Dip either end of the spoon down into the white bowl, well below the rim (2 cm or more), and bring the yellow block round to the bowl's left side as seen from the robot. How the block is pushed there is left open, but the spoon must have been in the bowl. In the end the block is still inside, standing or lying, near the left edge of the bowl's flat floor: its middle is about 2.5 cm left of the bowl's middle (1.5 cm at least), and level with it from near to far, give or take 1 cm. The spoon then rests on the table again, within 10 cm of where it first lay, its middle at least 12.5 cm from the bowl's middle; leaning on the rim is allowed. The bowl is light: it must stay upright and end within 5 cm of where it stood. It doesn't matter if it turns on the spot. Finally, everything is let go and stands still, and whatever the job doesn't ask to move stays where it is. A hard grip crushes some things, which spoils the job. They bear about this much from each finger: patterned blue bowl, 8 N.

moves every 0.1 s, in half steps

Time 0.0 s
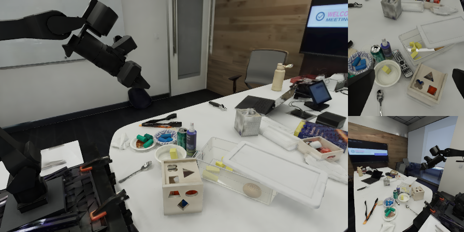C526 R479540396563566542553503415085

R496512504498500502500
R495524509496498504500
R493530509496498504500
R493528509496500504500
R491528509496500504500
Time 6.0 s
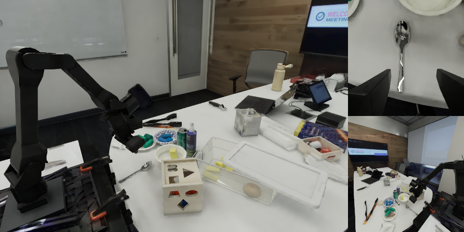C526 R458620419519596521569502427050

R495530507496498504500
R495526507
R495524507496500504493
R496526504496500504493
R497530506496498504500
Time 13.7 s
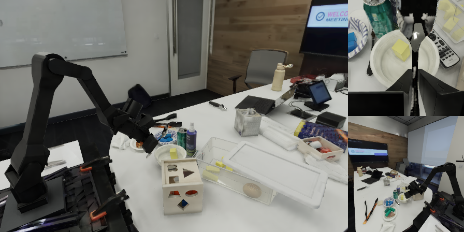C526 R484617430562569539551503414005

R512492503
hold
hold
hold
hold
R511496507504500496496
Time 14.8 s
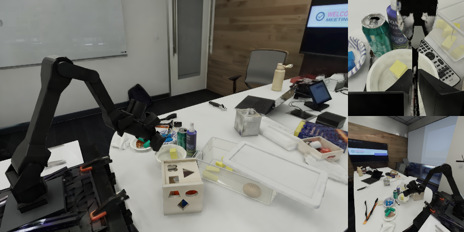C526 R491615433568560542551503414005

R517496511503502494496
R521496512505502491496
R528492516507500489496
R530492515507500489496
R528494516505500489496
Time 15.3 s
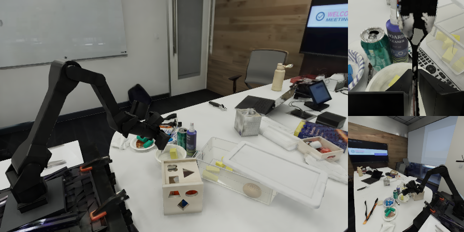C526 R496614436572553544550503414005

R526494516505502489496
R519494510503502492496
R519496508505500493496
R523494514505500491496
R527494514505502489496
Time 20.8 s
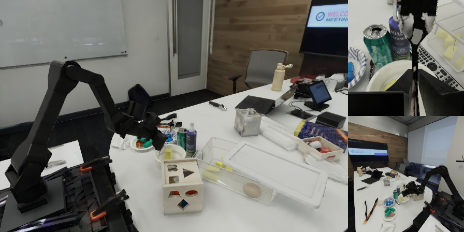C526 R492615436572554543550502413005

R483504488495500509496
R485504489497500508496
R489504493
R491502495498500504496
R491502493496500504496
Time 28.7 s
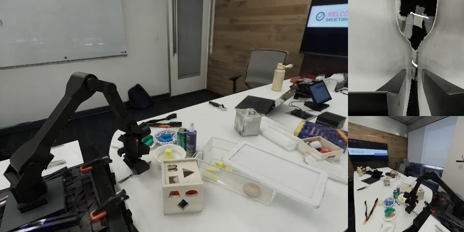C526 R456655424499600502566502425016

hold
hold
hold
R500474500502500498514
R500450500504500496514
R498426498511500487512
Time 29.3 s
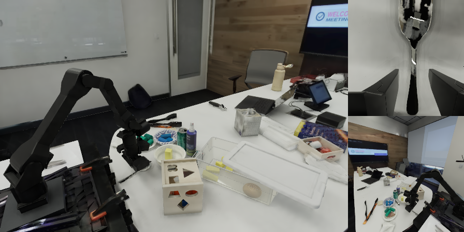C526 R456648424502600505566502425032

R496412496518500480500
R498414496520500478508
R500420498520502478505
R498454498511502487500
R498486496
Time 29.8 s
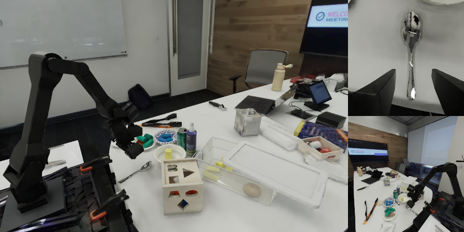C526 R456631424517597518566503425039

hold
hold
hold
hold
hold
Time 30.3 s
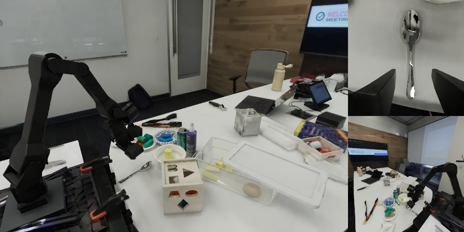C526 R455631423517597518566502425039

hold
hold
hold
hold
hold
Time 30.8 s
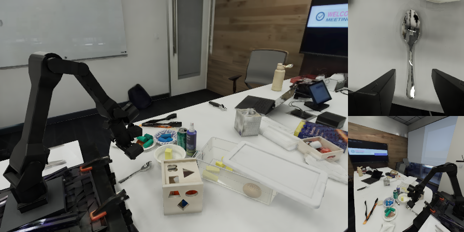C526 R455631423517597518566502425039

hold
hold
hold
hold
hold
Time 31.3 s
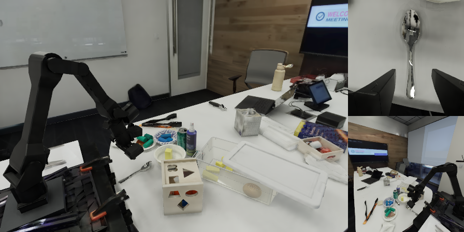C526 R455631423517597518566502425039

done
